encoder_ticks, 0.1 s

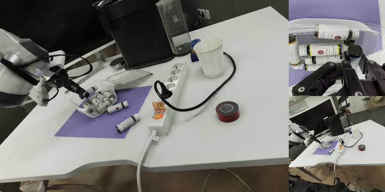R joints 33 36 -26 -130 -35 189 85, 592 102 61, 42 -7 -90, 53 83 18, 22. Camera 35 -421 374, 76 39 -52, 21 -90 -38
2422,2462,1755,565,1647,4201,3019,22

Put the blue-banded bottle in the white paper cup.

2236,2324,1900,520,1643,4116,2967,0
